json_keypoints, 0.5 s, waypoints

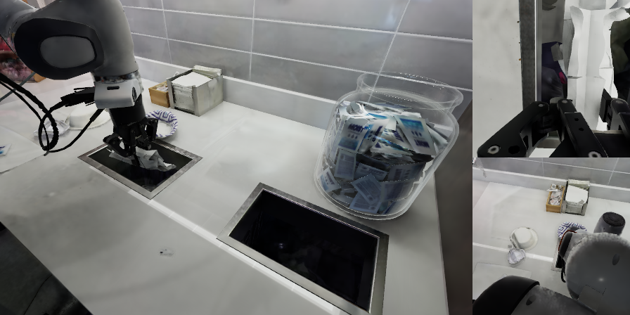R 481 -109 36, -1 -1 -100, 100 7 -1, 29. Camera 233 -568 395, 66 45 -60, 57 -82 2
{"arm": {"points": [482.1, -108.0, 155.6, 456.4, -111.0, 35.8, 505.6, -107.6, 35.4]}}

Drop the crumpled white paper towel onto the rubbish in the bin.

{"arm": {"points": [487.6, -103.8, 140.6, 473.7, -104.4, 20.6, 500.6, -103.0, 20.5]}}
